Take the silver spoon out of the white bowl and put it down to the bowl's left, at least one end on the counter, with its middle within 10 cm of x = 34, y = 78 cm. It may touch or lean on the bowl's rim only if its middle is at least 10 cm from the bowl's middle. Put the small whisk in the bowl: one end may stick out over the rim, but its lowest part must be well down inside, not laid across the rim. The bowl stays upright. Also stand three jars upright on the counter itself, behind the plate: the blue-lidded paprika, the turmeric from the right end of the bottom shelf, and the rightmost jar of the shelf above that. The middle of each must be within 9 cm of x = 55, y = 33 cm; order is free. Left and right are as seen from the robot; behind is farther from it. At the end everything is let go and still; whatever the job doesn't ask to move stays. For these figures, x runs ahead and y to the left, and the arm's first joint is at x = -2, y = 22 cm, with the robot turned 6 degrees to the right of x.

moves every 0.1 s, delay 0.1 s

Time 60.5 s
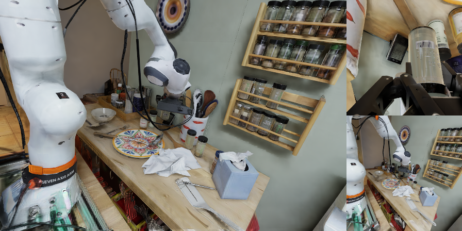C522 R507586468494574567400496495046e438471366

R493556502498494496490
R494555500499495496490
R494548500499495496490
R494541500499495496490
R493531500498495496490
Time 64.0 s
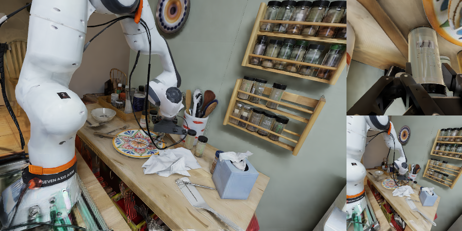C522 R505611470494575566400501491046e450477382

R498504497499500501516
R498504497499500501516
R500502499499500501510
R506486494
R509472487
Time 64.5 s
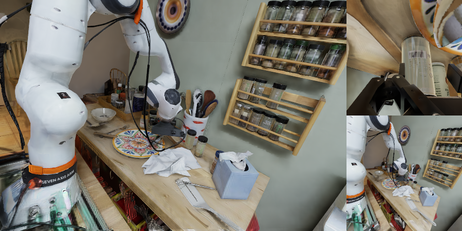C522 R503614467493576565400499490062e449476380

R510455473
R510440459
R511435454498500500509
R509435453496499500509
R510445459492497500507
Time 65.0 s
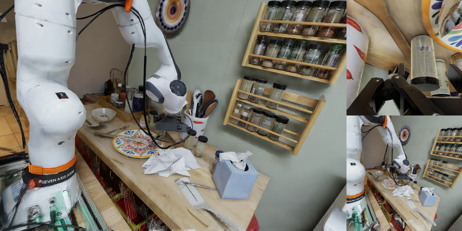C522 R510601456495579561401503489071e443472371

R511456464489496500500
R515466468485496500500
R519473469482496500500
R524474468479496499500
R530472468477495499500
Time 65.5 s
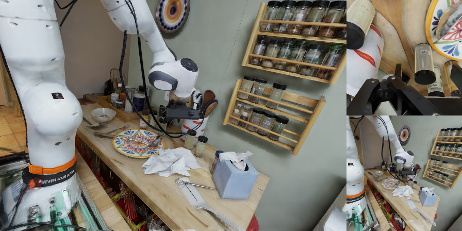C522 R516590443496590544402505480071e436470361

R538470465474495497500
R545468461471494496500
R558470453468494496500
R569474447467495495500
R582485446471497496500
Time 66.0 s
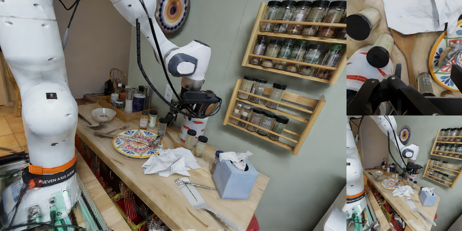C522 R531580429501599511406505467071e439470361

R589496446476499498500
R588508451483501500500
R586515454489502501500
R576516461493501502500
R567514465494501502500
